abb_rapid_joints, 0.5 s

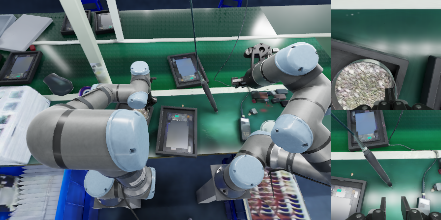R joints -45 -37 -123 -90 71 42, 305 -286 369, 47 0 -88, 0 -100 0, 24. L joints -94 -91 -129 -50 90 -4, 398 118 83, 0 0 -100, -1 -100 0, 2. Camera -142 43 936, 52 -3 -85, -6 -100 0
T_ROB_R: MoveAbsJ [-44.9,-37.2,-122.8,-89.9,71.0,41.8], vmax, fine, tool0;
T_ROB_R: g_MoveTo 24.3;
T_ROB_L: MoveAbsJ [-94.4,-91.0,-129.0,-49.9,90.2,-4.0], vmax, fine, tool0;
T_ROB_L: g_MoveTo 1.9;

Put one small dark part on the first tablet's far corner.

T_ROB_R: g_MoveTo 23.7;
T_ROB_L: MoveAbsJ [-113.6,-102.1,-120.7,-47.2,90.2,-23.2], vmax, fine, tool0;
T_ROB_L: g_MoveTo 0.3;
